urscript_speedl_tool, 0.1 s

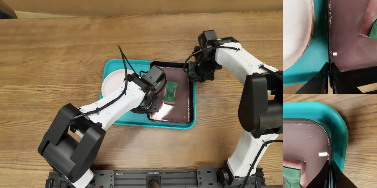R 202 751 324, -19 98 -1, 98 19 -7, 3. L 13 738 190, 14 99 -2, 99 -14 -7, 3. Camera 788, -2 95 33, 100 2 0

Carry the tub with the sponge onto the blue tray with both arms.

speedl(in_tool([-0.004, -0.003, -0.002, 0.00, 0.00, 0.00]), a=5) # right
rq_move(255) # right
speedl(in_tool([-0.004, 0.003, -0.002, 0.00, 0.00, 0.00]), a=5) # left
rq_move(255) # left
